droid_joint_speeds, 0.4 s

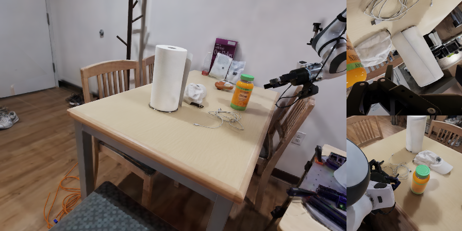R joints 9 0 -56 -149 77 110 -114, 431 -146 192, 67 63 -40, -43 77 48, 88. Camera 137 826 408, 58 -69 -43, -71 -69 14

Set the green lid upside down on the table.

[-0.82, 0.85, 0.46, 0.49, 0.52, -0.97, -0.70, 0.00]
